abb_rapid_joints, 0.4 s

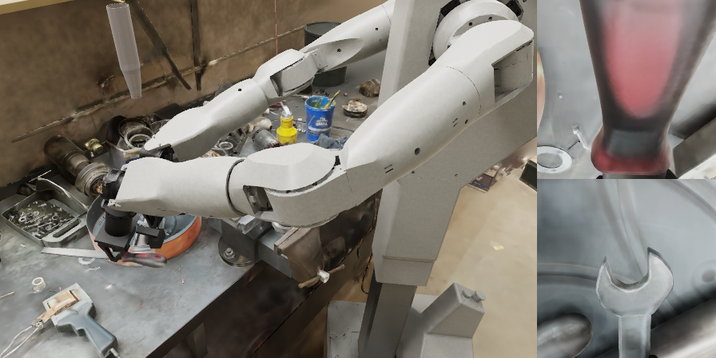R joints -65 6 84 31 37 31 55, 724 164 60, 12 17 -98, 27 94 20, 12. L joints 72 45 -93 -65 -61 -47 34, 754 327 113, 28 1 -96, -3 100 0, 23. Camera 322 976 833, 9 -80 -59, -99 -11 0
T_ROB_R: MoveAbsJ [-64.7,6.2,84.1,31.0,37.0,31.2,55.4], vmax, fine, tool0;
T_ROB_R: g_MoveTo 11.6;
T_ROB_L: MoveAbsJ [71.9,44.7,-93.0,-64.7,-60.6,-46.8,33.5], vmax, fine, tool0;
T_ROB_L: g_MoveTo 22.6;

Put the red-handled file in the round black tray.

T_ROB_R: MoveAbsJ [-64.3,8.1,84.9,27.2,37.9,32.8,53.3], vmax, fine, tool0;
T_ROB_R: g_MoveTo 0.0;
T_ROB_L: g_MoveTo 0.0;
